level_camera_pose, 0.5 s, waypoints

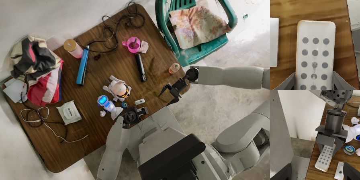R 158 1115 36, -69 31 -65, -69 0 73, 64. L 12 1295 -41, 34 93 14, 37 1 -93, 45. Camera 1314, 0 100 8, 100 0 0
R540779259431531435431500573064 L503824240534593514537501407045

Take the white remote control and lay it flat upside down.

R540779259431531435432500573065 L503824240534593514537501407060
